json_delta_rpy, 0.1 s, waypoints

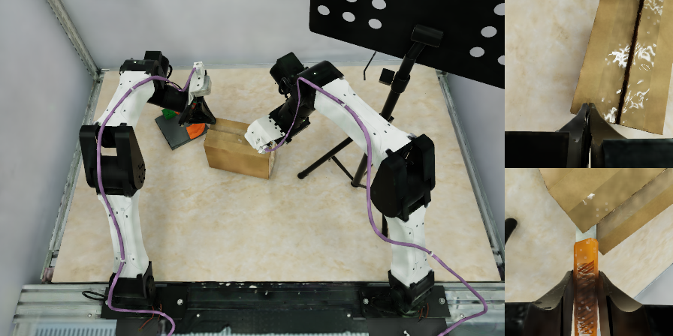R 390 -37 156, 7 36 -93, 71 63 30, 23. L 443 152 138, 0 -88 -48, -100 0 0, 0. Camera -158 16 950, 48 3 -87, 0 -100 -3

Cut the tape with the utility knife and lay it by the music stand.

{"right": {"position": {"x": 26.0, "y": 10.1, "z": 24.0}, "rotation": {"roll": 3.4, "pitch": -7.5, "yaw": -0.6}, "grip": 0.00}, "left": {"position": {"x": -0.1, "y": 9.9, "z": -11.9}, "rotation": {"roll": 2.8, "pitch": 0.2, "yaw": 1.1}}}
